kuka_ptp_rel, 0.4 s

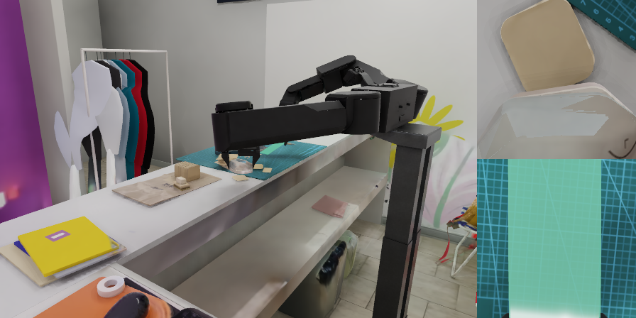R joints -105 32 124 -81 -73 52 29, 464 -129 68, -4 35 -94, 98 20 4, 38. L joints 86 -68 -96 119 85 2 -63, 369 249 72, 21 -26 -94, -76 -65 1, 79. Camera -391 1124 441, 63 -72 -29, -75 -66 0

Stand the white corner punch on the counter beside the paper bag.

R: PTP_REL {A1 6.23, A2 7.85, A3 -4.33, A4 -12.70, A5 1.27, A6 -13.18, A7 7.19}
R: GRIP(0.0)
L: PTP_REL {A1 -0.15, A2 -10.54, A3 -0.16, A4 -9.46, A5 -0.37, A6 -12.67, A7 1.38}
L: GRIP(37.8)
